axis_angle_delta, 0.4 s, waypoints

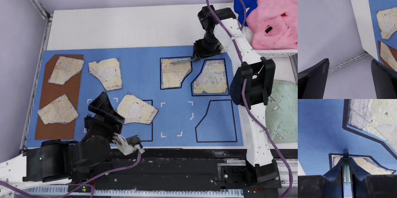R 476 -132 30, 1 1 -100, -99 -17 -1, 6. L 193 183 260, 86 -29 -42, -35 26 -90, 65. Camera 4 6 849, 33 7 -94, 3 -100 -7

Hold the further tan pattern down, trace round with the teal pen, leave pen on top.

right position: -0.3 -0.1 -0.9; rotation: 0.11 0.98 0.14 0.7; gripper: 2.8
left position: 0.0 0.0 0.1; rotation: 0.75 -0.54 -0.38 0.3; gripper: 6.6
